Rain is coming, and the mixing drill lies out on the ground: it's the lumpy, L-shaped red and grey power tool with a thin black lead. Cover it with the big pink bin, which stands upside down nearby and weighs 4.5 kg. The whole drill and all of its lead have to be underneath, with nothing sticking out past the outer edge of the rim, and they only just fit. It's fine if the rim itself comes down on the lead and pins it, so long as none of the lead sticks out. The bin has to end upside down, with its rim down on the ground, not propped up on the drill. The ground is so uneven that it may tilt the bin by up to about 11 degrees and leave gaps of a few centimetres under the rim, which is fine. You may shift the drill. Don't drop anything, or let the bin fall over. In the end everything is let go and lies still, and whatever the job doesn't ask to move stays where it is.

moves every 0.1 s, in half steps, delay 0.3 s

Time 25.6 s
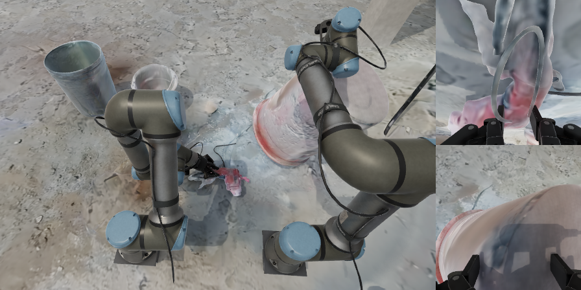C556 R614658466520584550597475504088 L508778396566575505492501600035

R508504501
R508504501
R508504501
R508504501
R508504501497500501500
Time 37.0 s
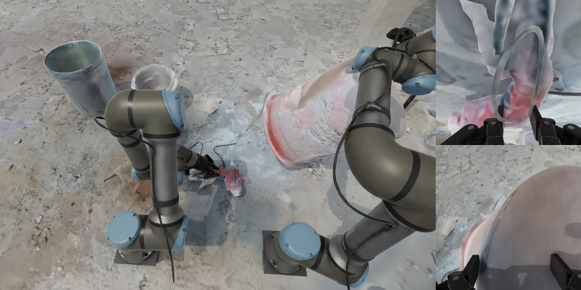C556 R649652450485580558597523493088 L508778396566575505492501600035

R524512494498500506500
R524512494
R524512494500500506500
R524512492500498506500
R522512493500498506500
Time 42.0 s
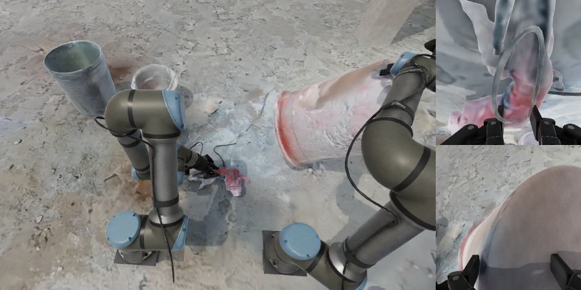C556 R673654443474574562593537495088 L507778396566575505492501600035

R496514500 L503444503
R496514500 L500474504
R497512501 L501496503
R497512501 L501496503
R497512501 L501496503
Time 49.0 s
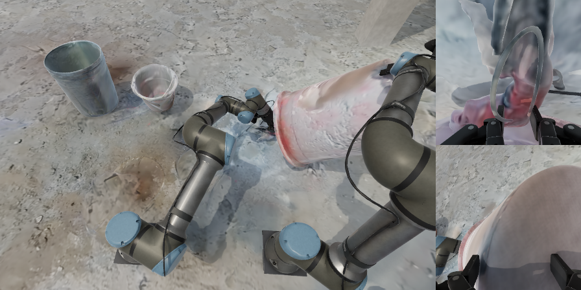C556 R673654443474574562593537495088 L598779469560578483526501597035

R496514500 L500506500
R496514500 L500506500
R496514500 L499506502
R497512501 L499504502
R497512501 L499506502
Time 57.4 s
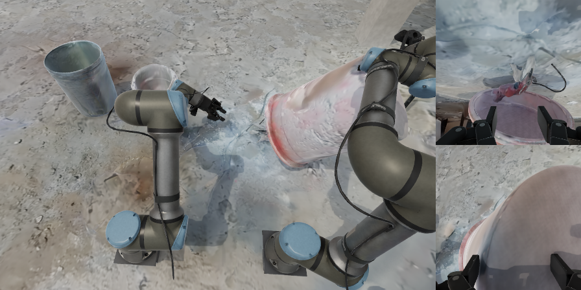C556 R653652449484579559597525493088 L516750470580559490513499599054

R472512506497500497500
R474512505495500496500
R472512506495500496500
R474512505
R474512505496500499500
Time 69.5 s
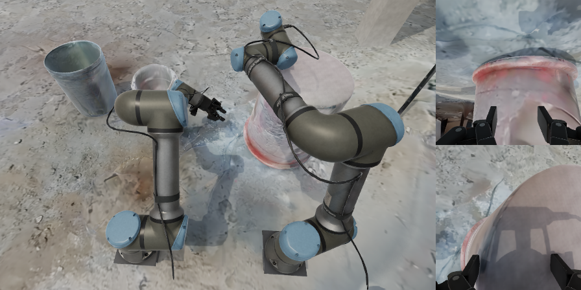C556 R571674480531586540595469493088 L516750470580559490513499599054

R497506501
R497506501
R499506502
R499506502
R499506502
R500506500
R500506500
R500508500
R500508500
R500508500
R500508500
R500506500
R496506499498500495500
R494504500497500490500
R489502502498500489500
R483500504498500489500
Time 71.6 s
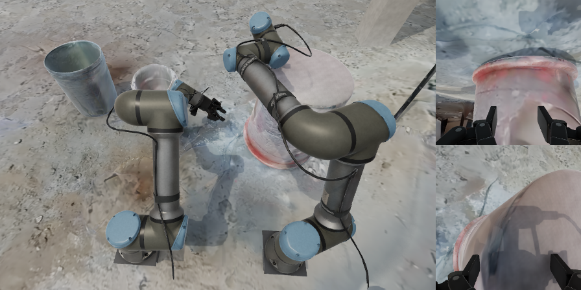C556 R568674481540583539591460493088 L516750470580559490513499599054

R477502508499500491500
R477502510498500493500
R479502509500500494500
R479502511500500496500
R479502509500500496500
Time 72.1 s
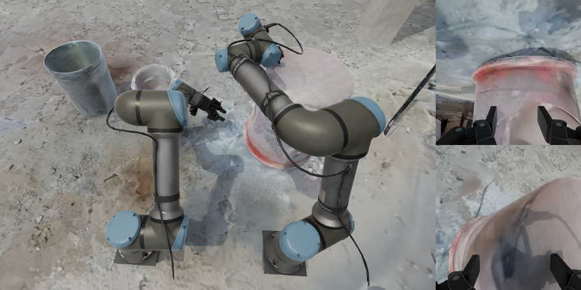C556 R564674483545580538588453493088 L516750470580559490513499599054

R477504510500500496500
R477504508
R477502510499500497500
R478500513
R472496517
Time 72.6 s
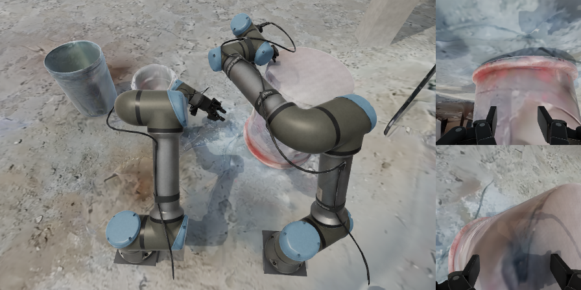C556 R559674485549578538586450493088 L516750470580559490513499599054

R469492520
R461480528
R458470535
R458458546
R461454549
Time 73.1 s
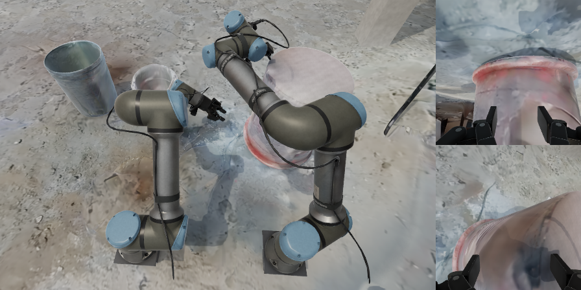C556 R553672488549578538586449493088 L516750470580559490513499599054

R473460543
R481468533
R491486518
R495494509
hold
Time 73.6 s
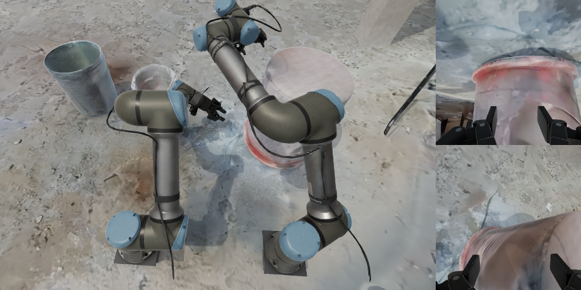C556 R546663498549578538586449493088 L516750470580559490513499599054

hold
hold
hold
hold
hold
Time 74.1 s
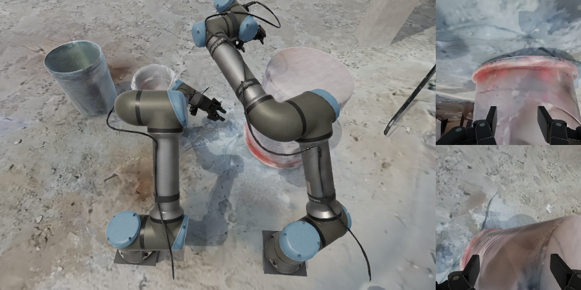C556 R545661499549578538586449493088 L516750470580559490513499599054

hold
hold
hold
hold
hold
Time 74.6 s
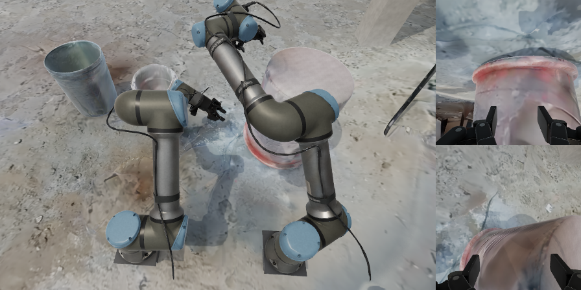C556 R545661499549578538586449494088 L516750470580559490513499599054

hold
hold
hold
hold
hold
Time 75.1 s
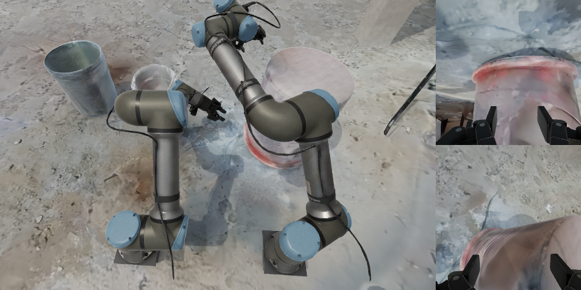C556 R545661499549578538586449494088 L516750470580559490513499599054

done
